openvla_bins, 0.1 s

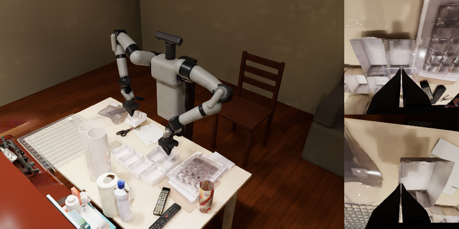R -276 3 2071, 0 82 57, 80 34 -49, 1. L -20 222 1725, 2 83 56, 77 35 -54, 2. Base. Camera 1254, 0 -83 -56

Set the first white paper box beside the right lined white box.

131 135 118 128 128 128 1 125 131 123 127 129 124 2 128 128 128
